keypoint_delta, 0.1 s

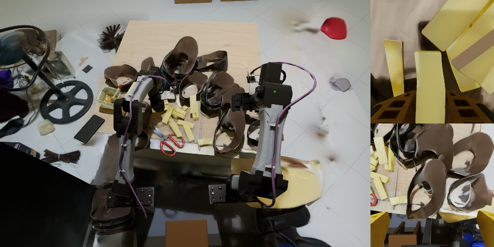R 231 666 429, -2 89 45, 100 2 2, 93. L -149 936 591, 15 99 -4, 22 -7 -97, 26. Camera 963, -2 88 47, 100 2 0

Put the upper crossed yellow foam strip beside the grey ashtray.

R500500500 L499499501502502517504497508
